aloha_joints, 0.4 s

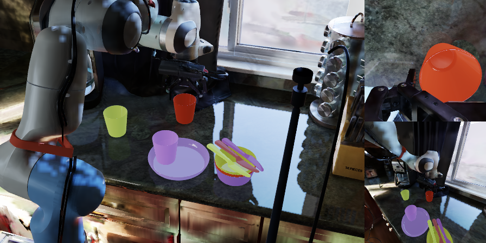R joints -7 24 -2 -104 1 127 -13, 634 -96 81, -2 0 -100, -6 100 0, 88. Camera -547 -463 889, 77 25 -59, 30 -95 0
[-0.122, 0.410, -0.030, -1.815, 0.010, 2.224, -0.228, 1.00]

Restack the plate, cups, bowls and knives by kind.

[-0.123, 0.406, -0.029, -1.841, 0.013, 2.268, -0.232, 1.00]
